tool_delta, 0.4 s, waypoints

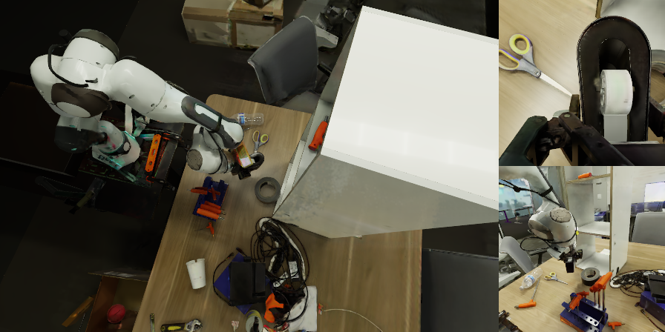R -10 1070 346, 51 83 23, 37 3 -93, 57. Camera 1271, 0 95 30, 100 0 0

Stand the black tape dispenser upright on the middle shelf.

R591560380469507542460
